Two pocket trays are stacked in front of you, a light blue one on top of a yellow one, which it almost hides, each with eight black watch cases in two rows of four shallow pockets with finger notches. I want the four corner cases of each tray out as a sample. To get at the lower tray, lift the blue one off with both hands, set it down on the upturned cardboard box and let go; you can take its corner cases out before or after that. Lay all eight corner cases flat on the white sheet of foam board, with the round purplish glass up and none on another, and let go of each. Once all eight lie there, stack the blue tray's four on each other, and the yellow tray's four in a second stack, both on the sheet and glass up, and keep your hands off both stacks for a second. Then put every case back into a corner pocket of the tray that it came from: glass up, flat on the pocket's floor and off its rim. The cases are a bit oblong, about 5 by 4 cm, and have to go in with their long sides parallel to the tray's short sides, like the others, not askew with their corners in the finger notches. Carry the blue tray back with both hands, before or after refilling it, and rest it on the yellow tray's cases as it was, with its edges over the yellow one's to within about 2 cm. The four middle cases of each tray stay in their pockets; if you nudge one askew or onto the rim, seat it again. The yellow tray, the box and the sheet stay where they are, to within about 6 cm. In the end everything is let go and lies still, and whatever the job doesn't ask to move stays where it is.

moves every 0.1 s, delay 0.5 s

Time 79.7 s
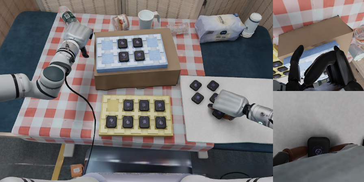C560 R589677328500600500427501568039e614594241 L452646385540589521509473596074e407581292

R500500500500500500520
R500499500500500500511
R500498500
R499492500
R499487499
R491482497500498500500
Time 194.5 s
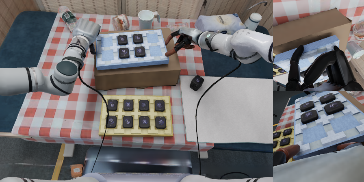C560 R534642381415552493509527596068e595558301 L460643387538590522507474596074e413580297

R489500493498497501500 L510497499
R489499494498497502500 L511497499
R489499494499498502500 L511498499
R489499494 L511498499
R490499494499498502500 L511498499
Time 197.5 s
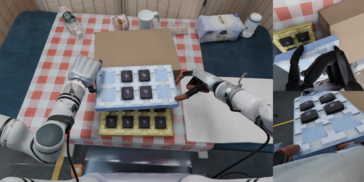C560 R539642331415553498515527595069e615558281 L465643341541589518514474596074e405589285

R490513488 L512513493501504497500
R490516484499499502500 L512516491500504498500
R490507489 L512507495500503498500
R490505492500498502500 L511505497500503497500
R490506494500498502500 L511507497500503497500
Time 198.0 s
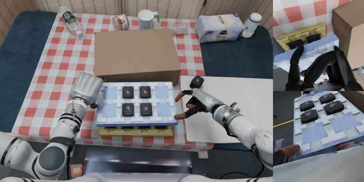C560 R539652320415552501518528594069e618572274 L466652333542589517516474595074e406595279

R490507492499498503500 L511507496500503497500
R490505493500498503500 L512505497501503497500
R489504493500498502500 L511504497501503498500
R489502494499498502500e497505503 L511502497500502498500
R490502495499498503500 L511502498500502497500
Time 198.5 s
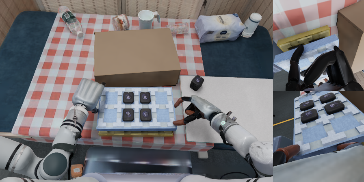C560 R539659316415553502519528594069e617579271 L466659331542589516518474595074e407598277

R490503496500498503500 L511503499500502497500
R489503495500497502500 L510503499500502497500
R489500495499497502500 L511501498500502497500
R489498495499497502500 L511499497500503497500
R489497495499497502500 L511499497500503497500
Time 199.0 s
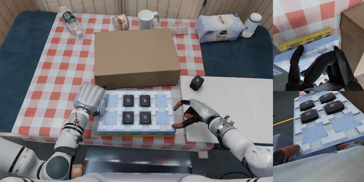C560 R539663315415553503520528594069e616582270 L467663330542589516519474595074e408599276

R489497495499497502500 L511499497499502497500
R489497494499498503500 L511499497499502498500
R489497494499498503500 L511499497499502498500
R489497494499497503500 L511499497499502497500
R489497495499497502500 L511499497499502497500
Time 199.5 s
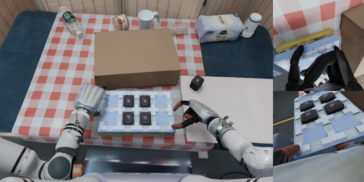C560 R539664316415553503520527594069e616583270 L467664330542589517518473595074e408600276

R489498495500497502500 L511499497499503497500
R489498494499498503500 L511499497499503497500
R489497494499498503500 L511499497500502497500
R489497494499497502500 L511499497500502497500
R489497494499497502500 L511499497499502497500
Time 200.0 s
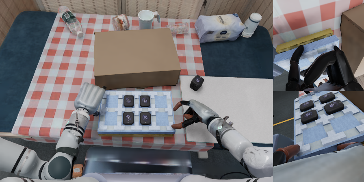C560 R539664316415553503520528594069e616583270 L467664330542589517518473595074e408600276

R489497494499498502500 L511499497499503498500
R489497494499498503500 L511499497499503498500
R489497494499497503500 L511499497499503497500
R490497494499497502500 L511499497499503497500
R490497495499497502500 L511499497499502498500
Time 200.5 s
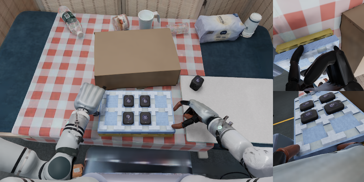C560 R539664316415553503520527594069e616583270 L467664330542589517518473595074e408600276

R489497495499497503500 L511498497500502498500
R489498495499498503500 L511499497500502497500
R489498495500497502500 L511499497499503497500
R489497494499497502500 L511499497499503497500
R490497494499497502500 L511499497499502497500
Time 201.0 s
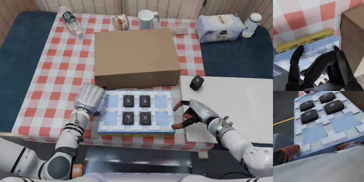C560 R539664316415553503520527594069e616583269 L467664330542589517518473595074e408600276

R490497494499498502500 L511499497500502497500
R489497494499498502500 L511499497500502497500
R489497494499498503500 L511499497499502498500
R489497495499497503500 L511499497499503498500
R489498495499497502500 L511499497499503497500
